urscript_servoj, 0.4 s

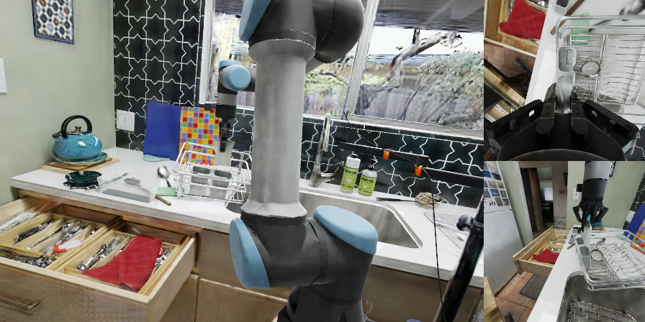R joints -217 -75 92 -107 -90 -83, 549 -246 230, 0 0 -100, 72 -70 0, 19. Camera -121 486 457, 59 -76 -27, -76 -64 11
servoj([-3.7864, -1.3046, 1.6008, -1.8637, -1.5719, -1.4441])
rq_move(197)

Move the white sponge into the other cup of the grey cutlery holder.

servoj([-3.7414, -1.2830, 1.5666, -1.8507, -1.5718, -1.3993])
rq_move(254)
